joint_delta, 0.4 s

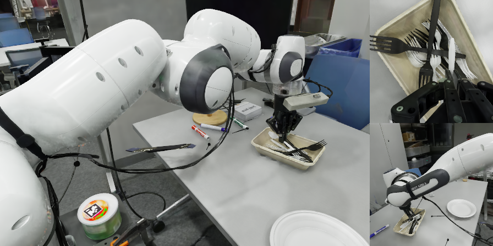R joints 10 67 3 -47 -9 110 -60, 764 133 70, -5 -12 -99, -97 26 2, 8. Camera 100 -328 572, 44 75 -49, 85 -53 -6

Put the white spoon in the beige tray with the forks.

R511538489555480480507492
